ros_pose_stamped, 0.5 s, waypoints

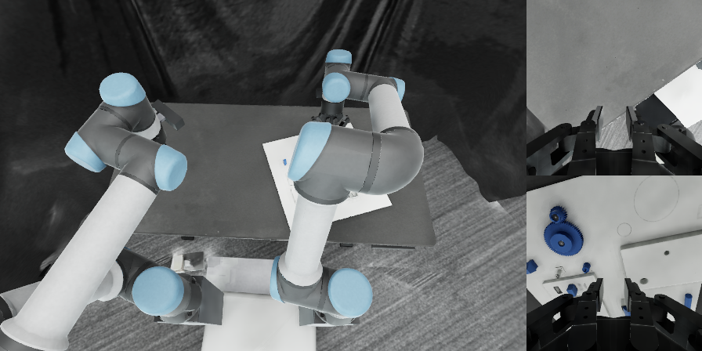R 544 -256 115, -39 -1 -92, 4 -100 -1, 25. L 332 252 310, 1 1 -100, -65 -76 -1, 27. Camera -92 -42 1046, 46 2 -89, 1 -100 -2
right_pose: {position: {x: 0.5444, y: -0.2557, z: 0.1148}, orientation: {x: -0.980, y: -0.023, z: 0.198, w: 0.001}}
right_gripper: {position: 0.0249}
left_pose: {position: {x: 0.3317, y: 0.2524, z: 0.3098}, orientation: {x: -0.938, y: 0.346, z: -0.004, w: 0.004}}
left_gripper: {position: 0.0268}

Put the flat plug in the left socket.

right_pose: {position: {x: 0.5531, y: -0.2689, z: 0.1217}, orientation: {x: -0.975, y: -0.011, z: 0.223, w: 0.001}}
left_pose: {position: {x: 0.4370, y: 0.1236, z: 0.2478}, orientation: {x: -0.986, y: 0.169, z: -0.003, w: 0.000}}
